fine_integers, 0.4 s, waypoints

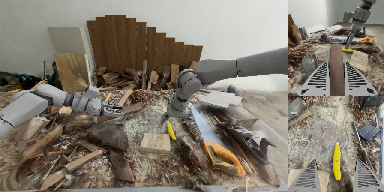R 388 -143 80, 27 3 -96, 10 -100 0, 118. L 383 155 176, 29 -82 -50, -95 -32 -1, 47. Base. Camera -114 23 605, 83 0 -55, 0 -100 0
38794,-14274,8049,-30952,-1499,-4318,11800,38292,15480,17627,18735,-13521,10992,4712,0,0,0

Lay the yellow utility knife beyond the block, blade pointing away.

38126,-14727,7241,-31008,-1404,-4059,11975,31256,8571,14904,17036,-15326,9490,420,-3,-1,-1
